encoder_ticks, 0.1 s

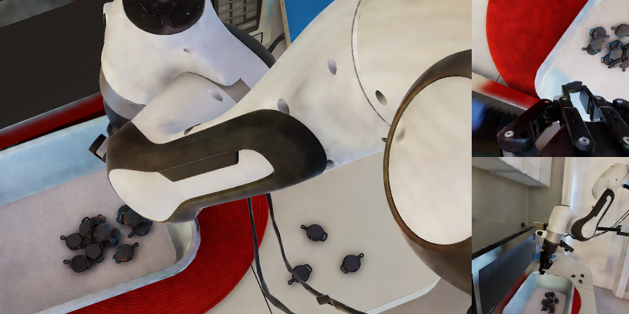R joints -35 50 38 -111 -50 159 -4, 651 73 121, 22 15 -96, -60 80 -1, 21. Camera 162 90 954, 45 -14 -88, -31 -95 0
1647,2615,2478,789,1479,3851,2001,21

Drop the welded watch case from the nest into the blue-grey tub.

1670,2648,2499,802,1476,3820,1910,11
